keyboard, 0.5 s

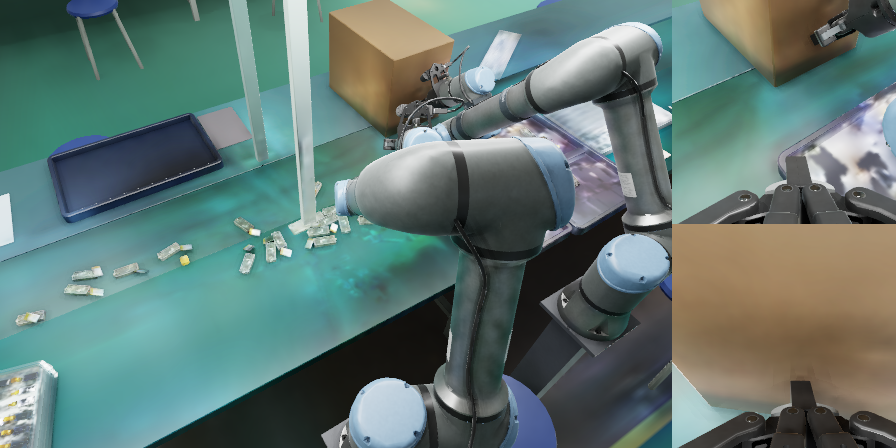R 259 877 1259, -46 69 55, 77 0 64, 0. L 186 761 936, 3 62 79, 100 0 -4, 0. Camera 956, 0 76 65, 100 0 0

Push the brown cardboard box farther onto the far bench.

R> d1 r3 s4 x1 L> x1
